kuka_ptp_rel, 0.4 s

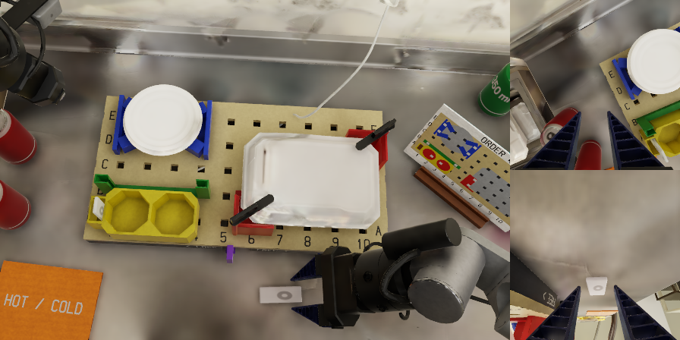R joints -26 -62 45 -120 -79 55 42, 236 -84 18, -4 53 -84, -100 -7 0, 46. L joints -75 76 -56 -84 86 75 86, 502 320 193, 33 -7 -94, -42 -90 -8, 37. Camera 149 13 857, 34 -2 -94, 5 -100 3

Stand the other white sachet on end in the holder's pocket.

R: PTP_REL {A1 0.09, A2 0.70, A3 0.63, A4 1.14, A5 0.38, A6 -0.42, A7 -0.80}
R: GRIP(41.2)
L: GRIP(36.6)
